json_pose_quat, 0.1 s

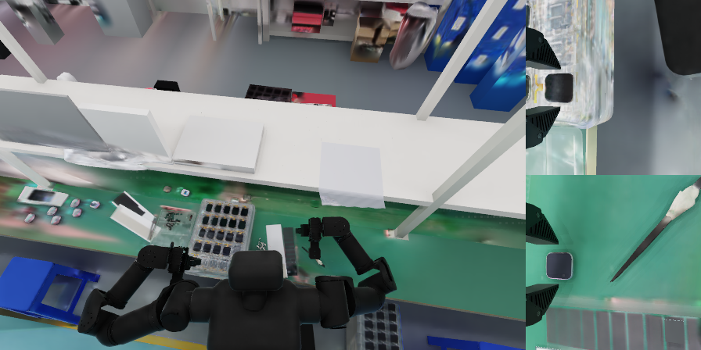R 393 -236 38, 34 -1 -94, 2 100 0, 47. L 243 314 82, 31 -6 -95, 16 99 -1, 44. Camera -116 -40 1373, 54 1 -84, -1 -100 -2
{"right": {"position": [0.393, -0.236, 0.038], "rotation": [0.175, 0.008, 0.985, -0.002], "gripper": 0.047}, "left": {"position": [0.243, 0.314, 0.082], "rotation": [0.157, 0.078, 0.984, -0.016], "gripper": 0.044}}

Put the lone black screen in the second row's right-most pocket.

{"left": {"position": [0.244, 0.314, 0.079], "rotation": [0.153, 0.083, 0.985, -0.015]}}
